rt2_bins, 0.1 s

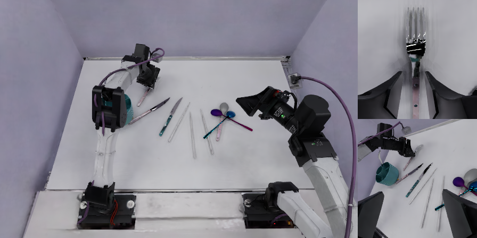R 284 -193 287, 84 52 -16, 33 -73 -60, 90. L 563 181 25, 43 -21 -88, -43 -90 0, 36. Camera -110 43 857, 50 -1 -87, -1 -100 0

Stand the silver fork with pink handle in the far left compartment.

0 128 128 128 128 128 128 2 128 128 128 128 128 128 154
